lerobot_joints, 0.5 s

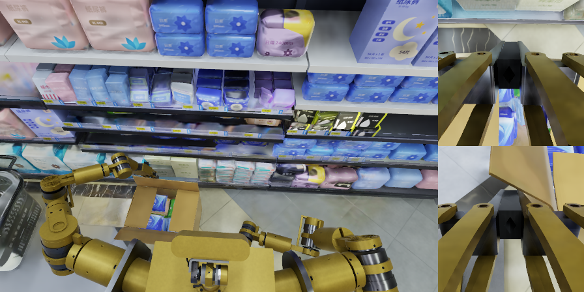R joints -73 92 27 -68 27 34 -22, 175 156 325, 8 72 -69, 100 -4 7, 0. L joints 27 38 0 -88 -67 52 -57, 531 382 388, 24 -21 -95, -5 -98 20, 0. Camera -130 -27 1728, 56 4 -83, 6 -100 0
{"right_j1.pos": -72.7, "right_j2.pos": 91.8, "right_j3.pos": 26.9, "right_j4.pos": -68.2, "right_j5.pos": 26.5, "right_j6.pos": 33.8, "right_j7.pos": -22.1, "right_grip.pos": 0, "left_j1.pos": 27.1, "left_j2.pos": 38.4, "left_j3.pos": 0.2, "left_j4.pos": -88.0, "left_j5.pos": -66.5, "left_j6.pos": 51.6, "left_j7.pos": -57.1, "left_grip.pos": 0}

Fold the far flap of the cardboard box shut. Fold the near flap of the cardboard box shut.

{"right_j1.pos": -71.1, "right_j2.pos": 90.9, "right_j3.pos": 28.9, "right_j4.pos": -70.6, "right_j5.pos": 28.7, "right_j6.pos": 36.7, "right_j7.pos": -23.8, "right_grip.pos": 0, "left_j1.pos": 29.7, "left_j2.pos": 35.7, "left_j3.pos": -0.4, "left_j4.pos": -93.5, "left_j5.pos": -62.2, "left_j6.pos": 50.9, "left_j7.pos": -61.3, "left_grip.pos": 0}
